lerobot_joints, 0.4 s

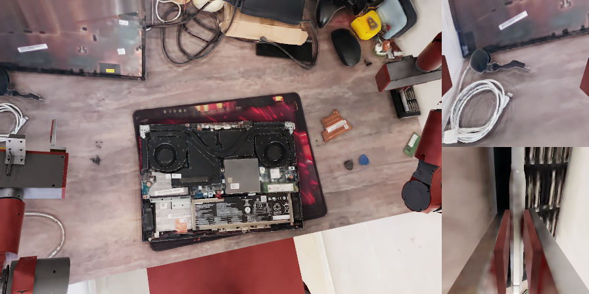R joints 129 -90 -78 -84 -34 114 -24, 465 -475 36, 0 -40 -92, -2 -92 40, 9. L joints -63 -88 108 -130 27 38 -3, 461 413 78, 92 -2 -39, -15 -94 -30, 92. Camera 252 168 686, 18 -20 -96, -17 -97 17
{"right_j1.pos": 128.5, "right_j2.pos": -90.4, "right_j3.pos": -78.5, "right_j4.pos": -84.0, "right_j5.pos": -33.7, "right_j6.pos": 114.0, "right_j7.pos": -24.1, "right_grip.pos": 10, "left_j1.pos": -62.6, "left_j2.pos": -88.0, "left_j3.pos": 107.6, "left_j4.pos": -130.2, "left_j5.pos": 27.3, "left_j6.pos": 38.5, "left_j7.pos": -3.2, "left_grip.pos": 100}

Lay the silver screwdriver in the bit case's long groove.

{"right_j1.pos": 128.5, "right_j2.pos": -90.4, "right_j3.pos": -78.4, "right_j4.pos": -83.6, "right_j5.pos": -33.7, "right_j6.pos": 113.8, "right_j7.pos": -23.5, "right_grip.pos": 26, "left_j1.pos": -62.6, "left_j2.pos": -88.0, "left_j3.pos": 107.6, "left_j4.pos": -130.2, "left_j5.pos": 27.3, "left_j6.pos": 38.5, "left_j7.pos": -3.2, "left_grip.pos": 99}
